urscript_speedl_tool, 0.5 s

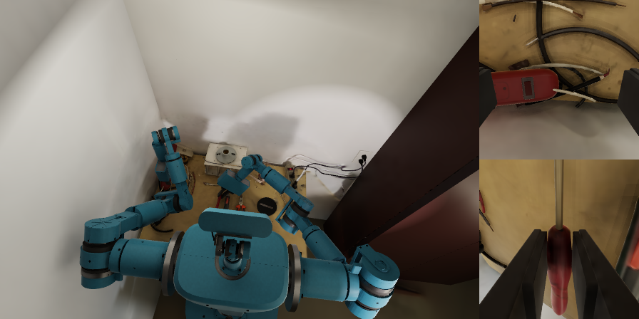R -67 1205 601, -58 78 -23, 82 55 -19, 14. L -317 1085 642, 0 100 0, -7 0 -100, 72. Camera 1260, 2 82 57, 100 -3 0

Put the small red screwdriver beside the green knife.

speedl(in_tool([-0.001, -0.013, 0.083, 0.05, -0.05, -0.19]), a=5) # right
rq_move(255) # right
speedl(in_tool([0.000, 0.000, 0.000, 0.00, 0.00, 0.00]), a=5) # left
rq_move(2) # left
